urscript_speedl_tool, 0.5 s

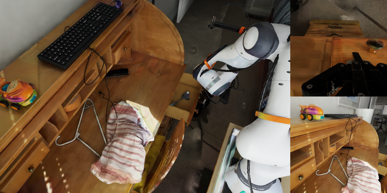R 341 1038 768, -26 96 10, -38 0 -93, 0. Camera 963, 0 79 62, 100 0 0

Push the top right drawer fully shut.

speedl(in_tool([-0.147, 0.000, 0.052, -0.01, -0.16, 0.00]), a=5)
rq_move(255)
